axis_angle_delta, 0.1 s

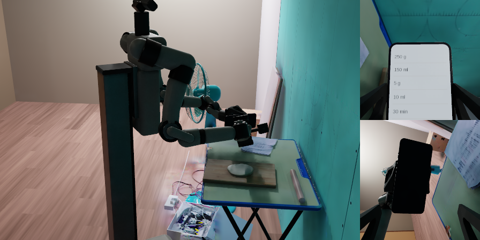R 459 -131 152, 57 80 -21, 9 -31 -95, 90. L 539 -15 138, 42 -91 0, -1 0 100, 76. Base. Camera -560 -1593 835, 40 85 -34, 90 -43 0

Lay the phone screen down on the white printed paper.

right position: 0.0 2.3 -0.5; rotation: 0.86 0.15 -0.48 7.4; gripper: 9.0
left position: 0.0 0.0 0.0; rotation: 0.98 0.17 0.13 0.1; gripper: 6.5
base: 0.0 0.0 0.0
